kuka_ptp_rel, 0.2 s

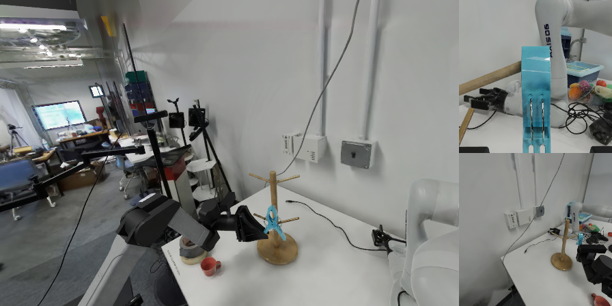R joints 15 141 79 75 67 -18, 550 -16 156, 61 -79 9, -79 -60 9, 19. Camera 213 -386 641, 51 79 -33, 81 -58 -13

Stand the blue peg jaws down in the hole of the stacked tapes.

PTP_REL {A1 -0.01, A2 -0.17, A3 -0.22, A4 1.88, A5 0.64, A6 -1.90}
GRIP(0.0)
